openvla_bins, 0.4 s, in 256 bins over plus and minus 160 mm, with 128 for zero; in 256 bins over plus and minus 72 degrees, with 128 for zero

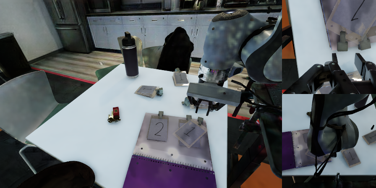R 245 69 548, 10 76 64, -89 -22 40, 35. Camera 467, -7 -79 -61

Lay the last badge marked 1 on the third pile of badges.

129 138 136 128 128 128 104
